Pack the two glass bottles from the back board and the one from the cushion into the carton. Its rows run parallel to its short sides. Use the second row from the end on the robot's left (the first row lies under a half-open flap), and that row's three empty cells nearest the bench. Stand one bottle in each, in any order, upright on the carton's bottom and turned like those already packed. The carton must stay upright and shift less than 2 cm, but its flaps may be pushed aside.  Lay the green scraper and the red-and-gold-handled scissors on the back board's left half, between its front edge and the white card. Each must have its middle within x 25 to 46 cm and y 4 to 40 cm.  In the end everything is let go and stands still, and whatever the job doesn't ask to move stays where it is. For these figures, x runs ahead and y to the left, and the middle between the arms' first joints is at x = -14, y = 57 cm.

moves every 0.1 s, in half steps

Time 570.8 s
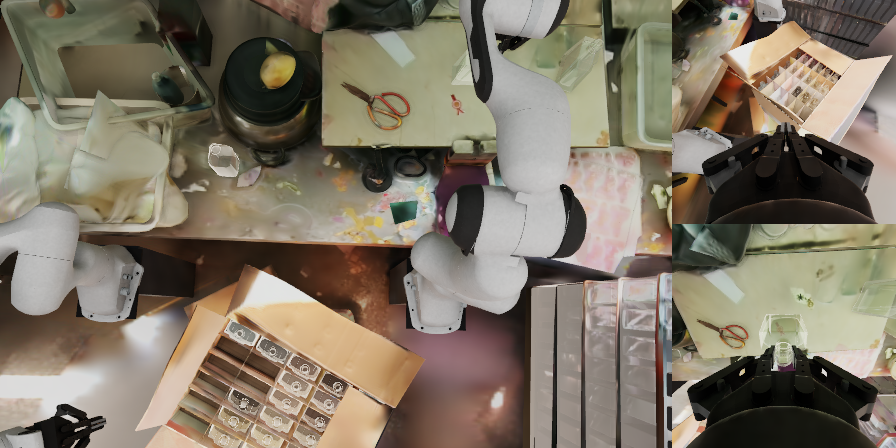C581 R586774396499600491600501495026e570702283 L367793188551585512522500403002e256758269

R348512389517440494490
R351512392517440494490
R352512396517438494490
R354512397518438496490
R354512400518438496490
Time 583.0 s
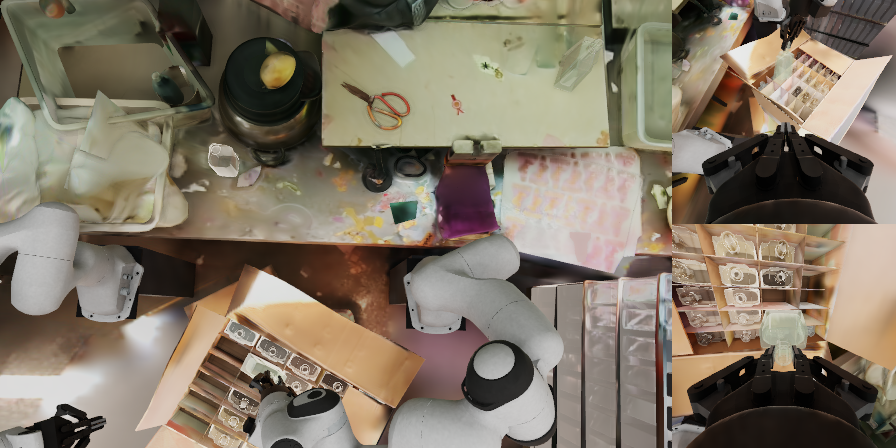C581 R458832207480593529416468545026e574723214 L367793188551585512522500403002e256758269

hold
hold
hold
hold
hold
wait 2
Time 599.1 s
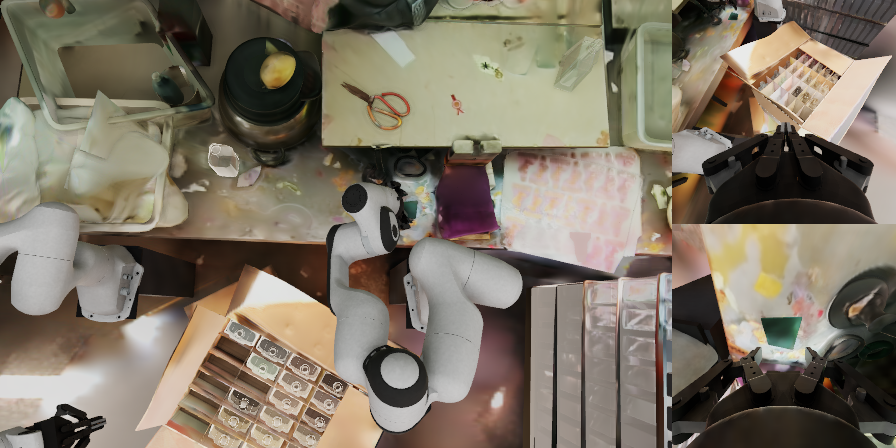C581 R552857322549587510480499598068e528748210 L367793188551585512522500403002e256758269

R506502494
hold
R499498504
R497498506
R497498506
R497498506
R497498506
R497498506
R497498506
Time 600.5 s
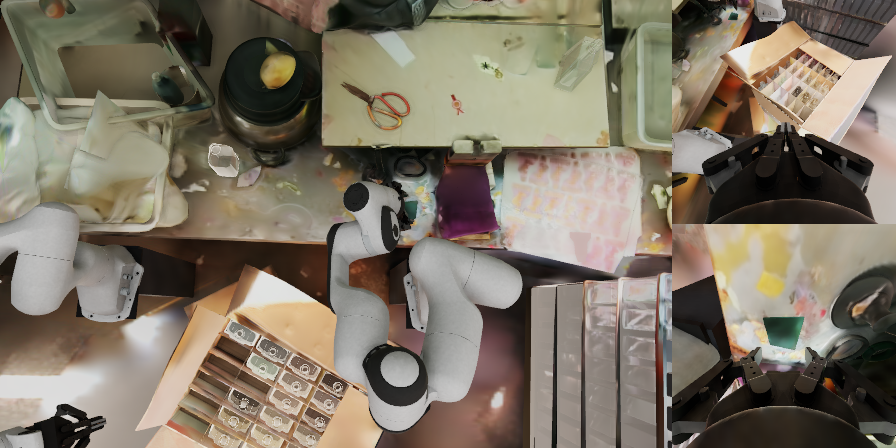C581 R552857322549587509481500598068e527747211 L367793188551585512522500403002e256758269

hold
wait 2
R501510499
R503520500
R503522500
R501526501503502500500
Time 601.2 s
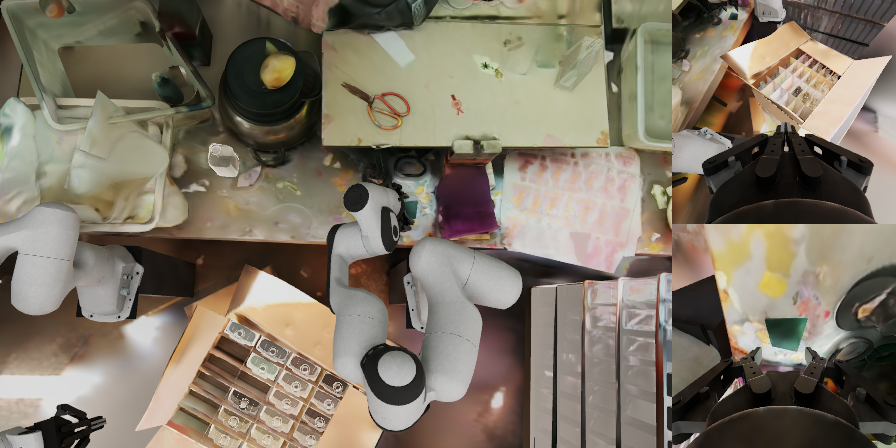C581 R552859321549587508481502598068e526748211 L367793188551585512522500403002e256758269

R500524506e476514510
R500524508e476516510
R500518511
R501516513
R500514514
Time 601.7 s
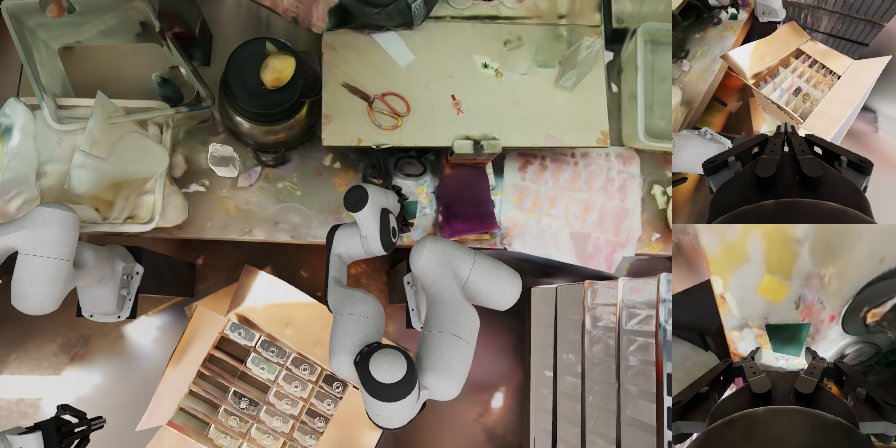C581 R552862320549587507483502599068e524750212 L367793188551585512522500403002e256758269

R499516513
R499516513
R500512511e487512504
R500508511e490510504
R500506511
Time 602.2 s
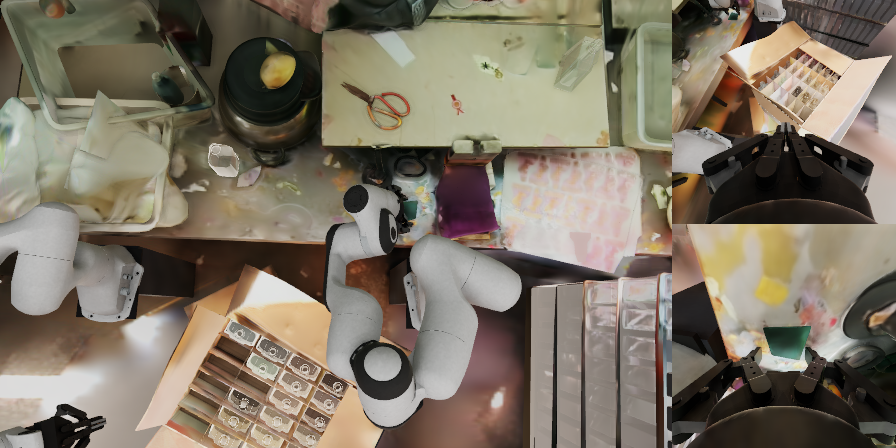C581 R552864320549587507483502599068e523752212 L367793188551585512522500403002e256758269

R500504511
R500504508
R500504508
R500502506
R500502503
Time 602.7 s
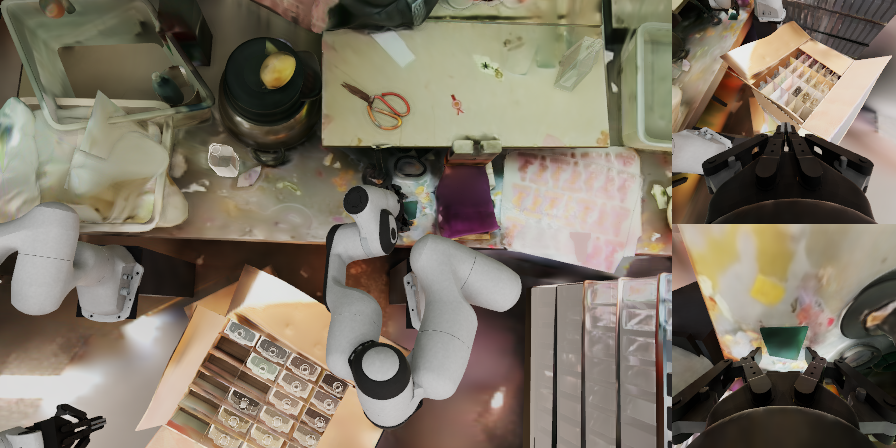C581 R553864321549587509482500598068e522752212 L367793188551585512522500403002e256758269

hold
hold
R499500499499500501460
R499500499499500501460
R499500499499500501460
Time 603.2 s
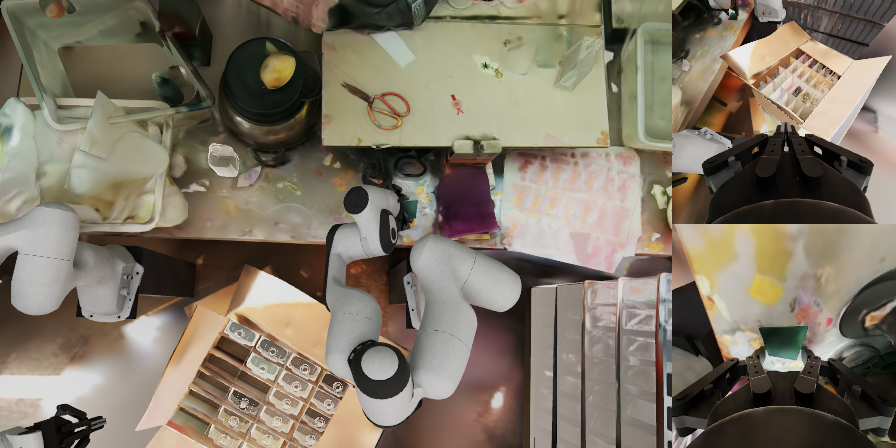C581 R553864322549587510482500598056e522752212 L367793188551585512522500403002e256758269

R499500499500500500460
R500500497500500500460
R500500497500500500460
R500500497500500500460
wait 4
R500484497
R500466497
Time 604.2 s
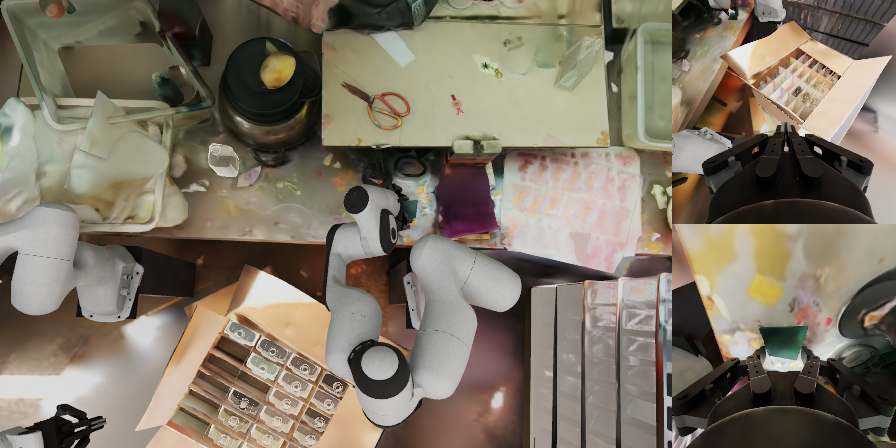C581 R552864322549587510481499598056e522752212 L367793188551585512522500403002e256758269

R500448497
R504438493
R507452487
R510470484497506497490
R510484484497506497490
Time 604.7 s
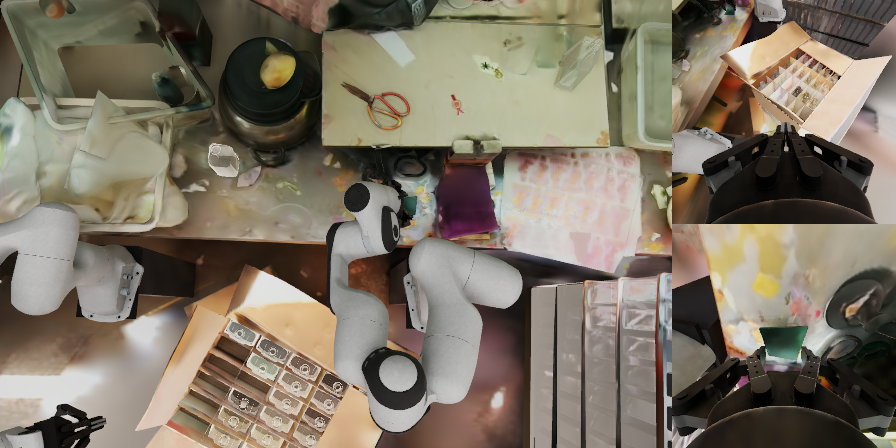C581 R551857323547587511480499598056e527750210 L367793188551585512522500403002e256758269

R510488487497506497490
R508490489497506497490
R508490489497506497490
R507492493
R504494496
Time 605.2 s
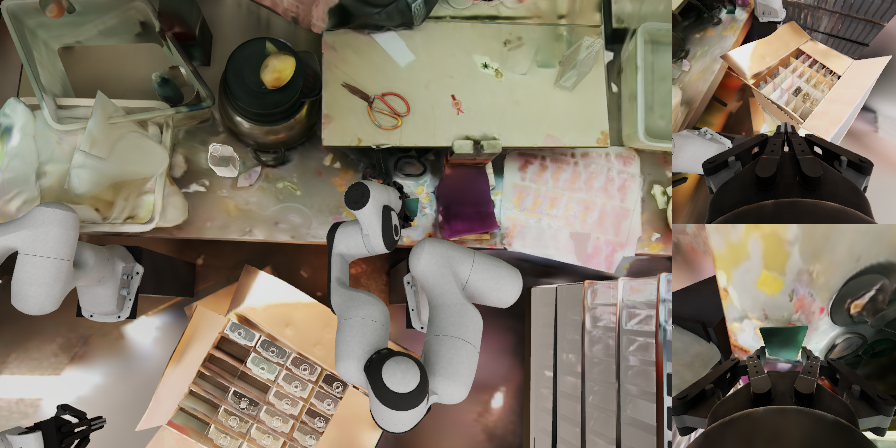C581 R552856322548587509482500598056e528749209 L367793188551585512522500403002e256758269

R501496499
hold
hold
R501498504
R501498504
R501498504
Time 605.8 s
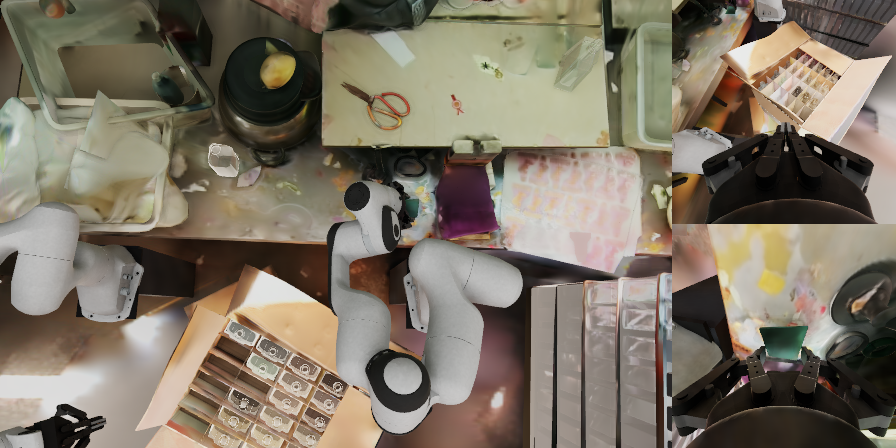C581 R552855321549587508482500598056e529749209 L367793188551585512522500403002e256758269

hold
hold
hold
hold
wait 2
R504450504500510500490
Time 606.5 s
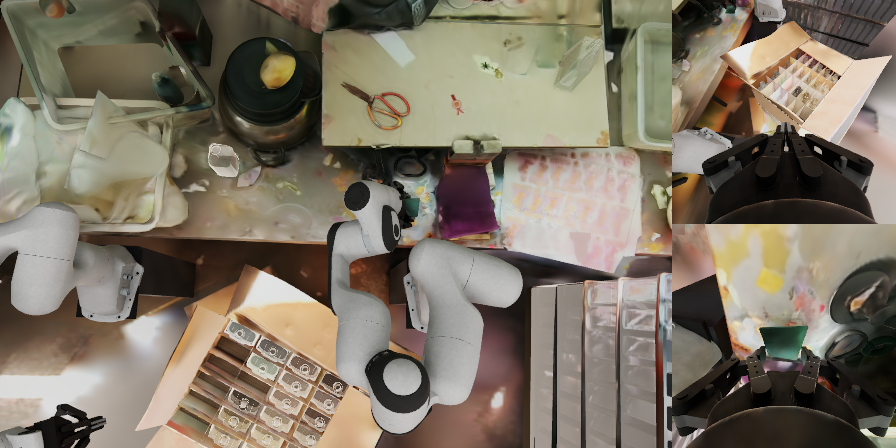C581 R553855321549587508483500599056e529750208 L367793188551585512522500403002e256758269

R509400508500520500490
R510358516503528503490
R510340518506532503490
R516342535507538501490
R519344555507542501490e425508553
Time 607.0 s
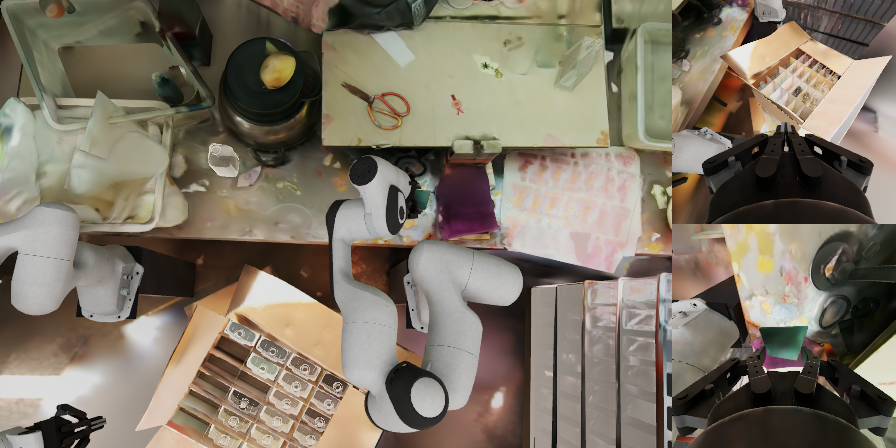C581 R556830324549587500500500600056e529752208 L367793188551585512522500403002e256758269

R529372593506544500490e380472615
R535396624503546500490
R540438650501546501490
R539472662497542503490
R535496672496538504490e436382758
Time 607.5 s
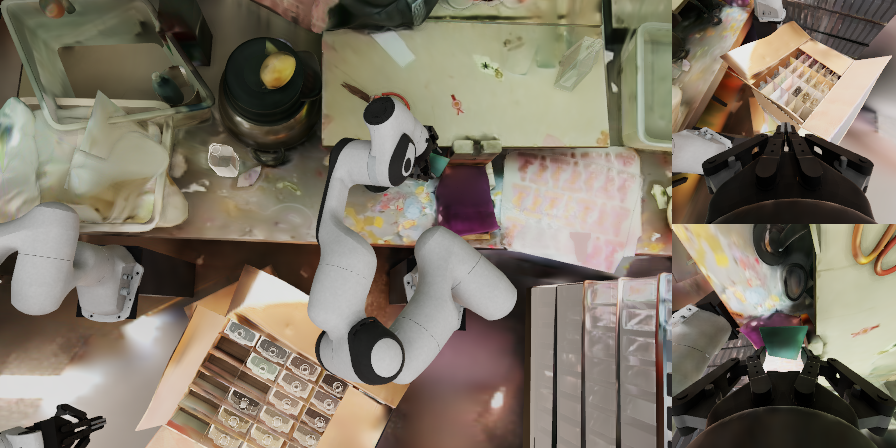C581 R564812345550586490527495596056e508748234 L367793188551585512522500403002e256758269

R531512682497532506490e479382757
R525520685500532508490
R519520688501532510490
R516524680503530511490
R516526671504528510490e558450701
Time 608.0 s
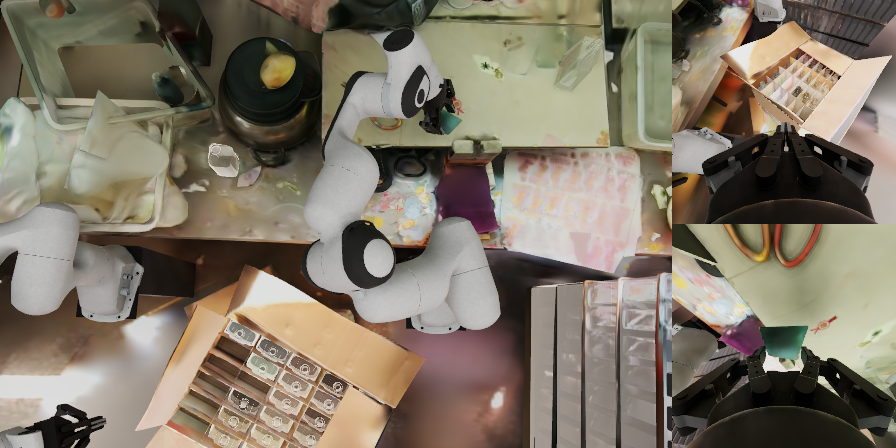C581 R573814374547586479547496588056e504737274 L367793188551585512522500403002e256758269

R506546627504520507490e550466648
R498566588504512507490
R486574551504504507490
R482576530504500504490
R482566521506500506490
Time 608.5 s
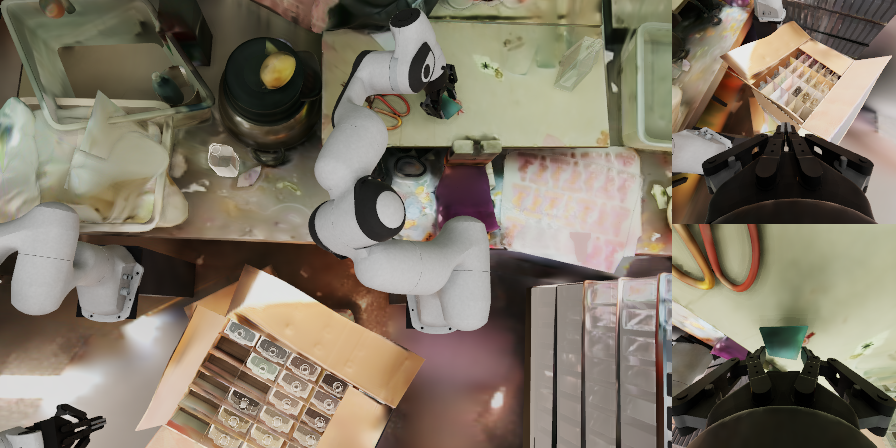C581 R575824385545586474553498585056e508736292 L367793188551585512522500403002e256758269

R485556521507500507490
R490538521509500506490
R494526520510500507490
R494518520510500507490
R496518518510502507490
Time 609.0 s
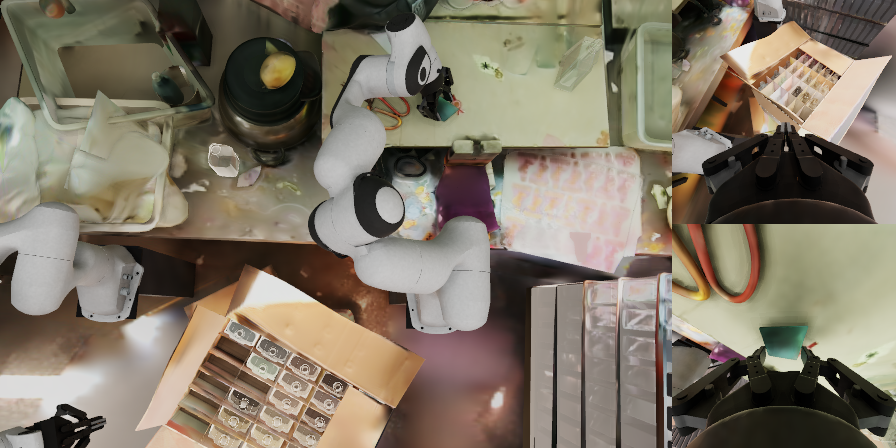C581 R574827386545585474552498585056e508737294 L367793188551585512522500403002e256758269

R494518517507502507490
R496516516507502507490
R496514513506500506490
R496510510504500504490
R494506503
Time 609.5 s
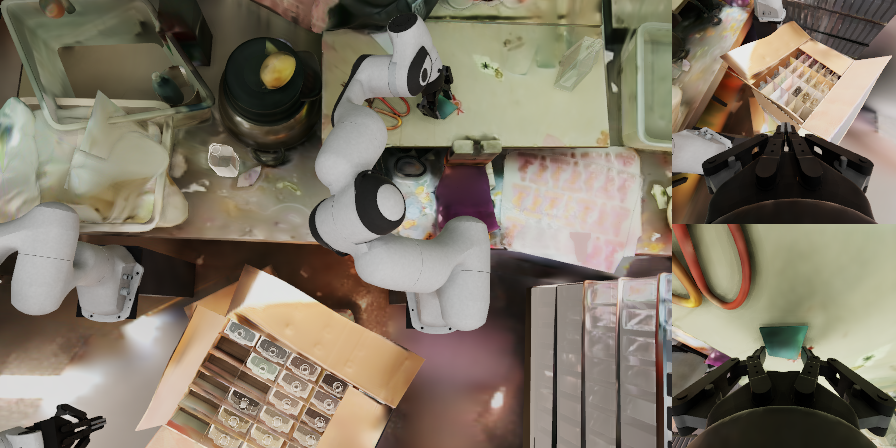C581 R574829388544587477553496585056e508737295 L367793188551585512522500403002e256758269

R494504500
R496500499
hold
hold
hold
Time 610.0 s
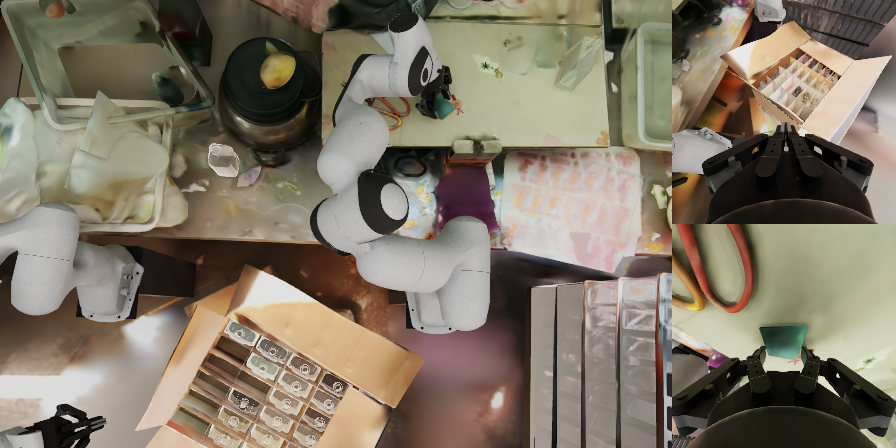C581 R573830388542588477553497585056e509736295 L367793188551585512522500403002e256758269

hold
hold
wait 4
R503498500500500500516
R503498500500500500516
R503498500500500500516
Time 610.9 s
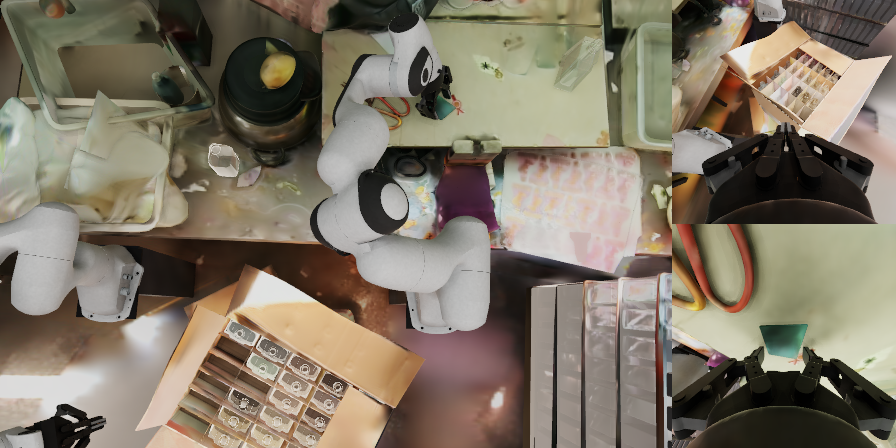C581 R573830388542588477553497585065e509736295 L367793188551585512522500403002e256758269

R503498500500500500511
hold
hold
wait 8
R501458499
R501414499
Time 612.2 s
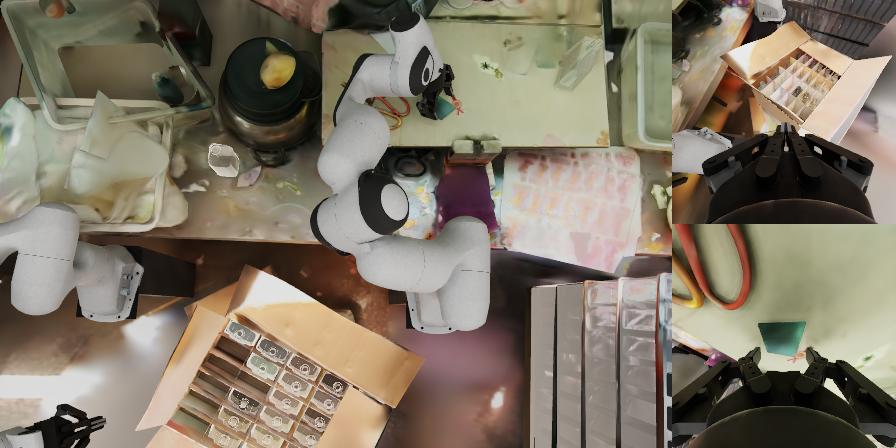C581 R574828388543588478553495585072e509735294 L367793188551585512522500403002e256758269

R510370501500498503500
R510346501499496507500
R524336507500492514493
R537336511500488520493e578414478
R562344517502486524490e593408491
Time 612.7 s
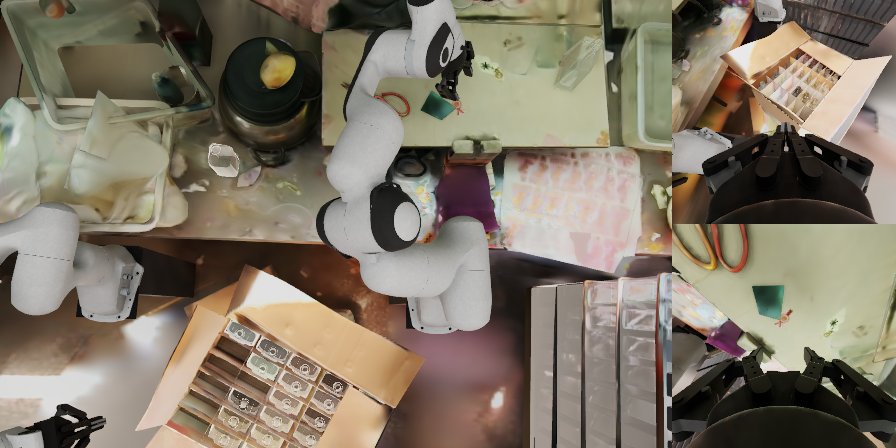C581 R582799391543589483549492587064e514728290 L367793188551585512522500403002e256758269

R578354521503484528495
R601384526503484531500
R620406535502484530500
R639436542500486528500
R649456549500484525500e664434553
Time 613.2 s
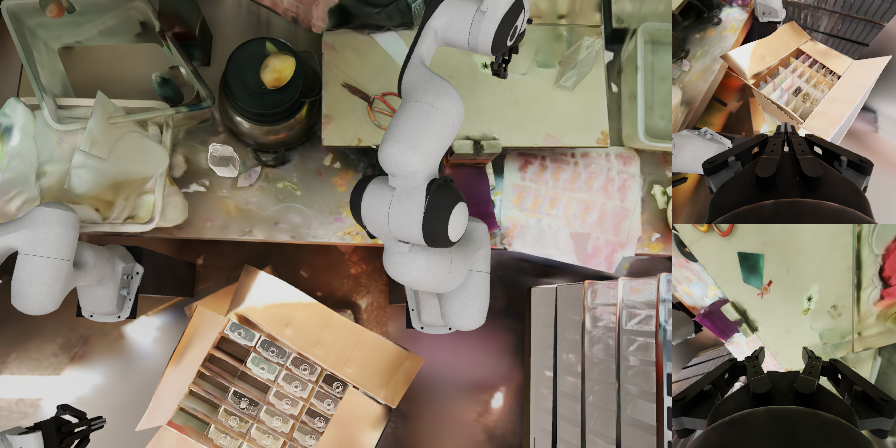C581 R607780395533594489543496590059e533715295 L367793188551585512522500403002e256758269

R653466556502484524500e674444551
R652470563506482525500
R650468567509482525500
R654462566511482523500
R645468562509486517500
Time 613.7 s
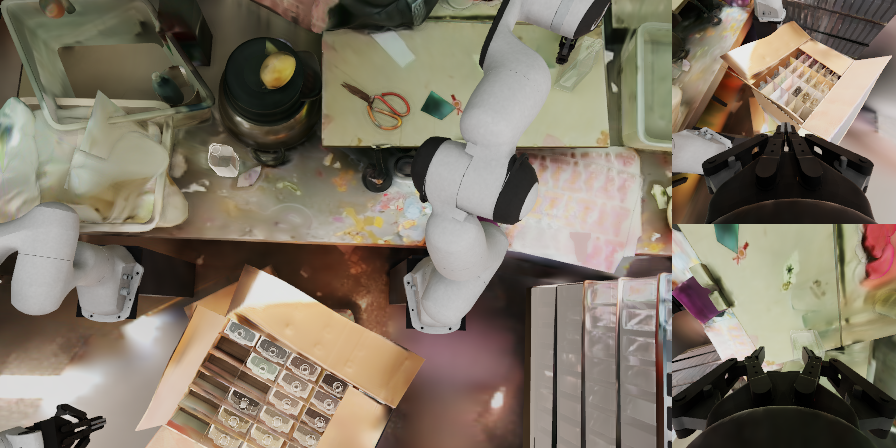C581 R636778402522597493537499593059e558710305 L367793188551585512522500403002e256758269

R632482557506488514500
R615504555500492508500e568558599
R606522552494494503500e563574607
R567528544490496501500
R531526534489496500500
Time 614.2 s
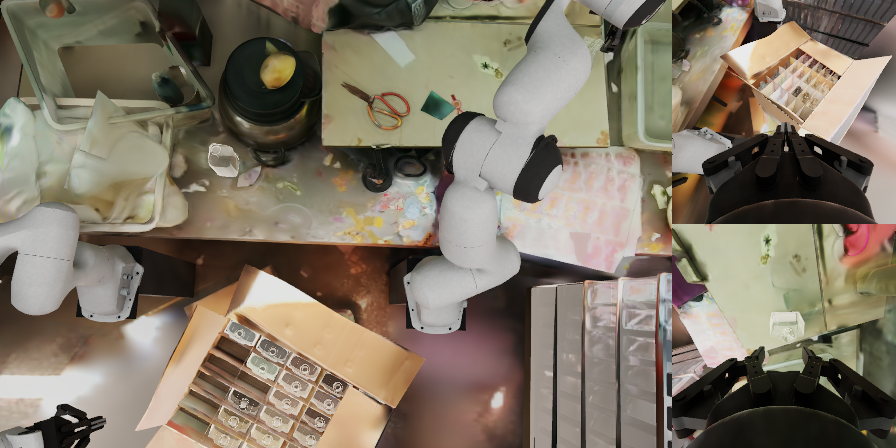C581 R663776409518598499533494594059e572717318 L367793188551585512522500403002e256758269

R502518527490496501500
R485510521493496501500
R482504516496496504500
R484502510496498504500
R490504507496498504500
